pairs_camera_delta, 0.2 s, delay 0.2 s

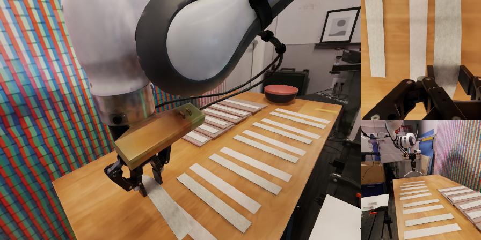R -64 136 370, 12 87 48, -71 41 -57, 34. Camera 396, -9 -90 -43

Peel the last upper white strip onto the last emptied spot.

position x=-1 y=+62 z=+12 rotation rx=-0.8 ry=+0.1 rz=-1.3 grip=-34
